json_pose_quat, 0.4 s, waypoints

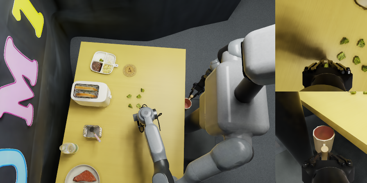R 38 -169 -84, 40 58 -71, 82 -57 0, 22. L 385 2 14, 10 -19 -98, 32 -92 21, 15. Camera 391 251 1391, 3 -28 -96, -100 -9 0
{"right": {"position": [0.038, -0.169, -0.084], "rotation": [0.180, -0.818, -0.429, -0.337], "gripper": 0.022}, "left": {"position": [0.385, 0.002, 0.014], "rotation": [0.101, 0.980, 0.166, 0.032], "gripper": 0.015}}

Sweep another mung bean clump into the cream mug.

{"right": {"position": [0.039, -0.168, -0.085], "rotation": [0.179, -0.819, -0.429, -0.337], "gripper": 0.000}, "left": {"position": [0.356, -0.010, 0.014], "gripper": 0.016}}
